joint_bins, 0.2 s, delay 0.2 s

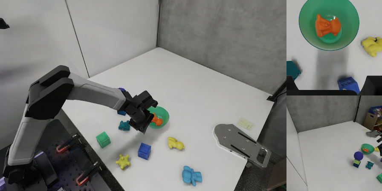R joints -17 128 86 -25 -5 -24, 445 -135 118, 40 -3 -91, 13 -99 8, 40. Camera 168 -418 741, 52 50 -69, 70 -71 1

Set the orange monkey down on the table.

123 141 150 123 101 113 104
